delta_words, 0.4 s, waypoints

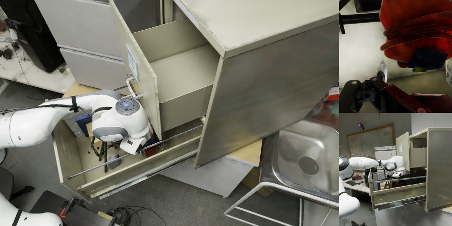R -88 896 401, 13 99 3, 95 -13 28, 91. Camera 1107, 0 83 56, 100 1 0

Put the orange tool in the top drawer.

R right 1 down 7 away 12 tipaway 2 ccw 7 tipright 2 close 1
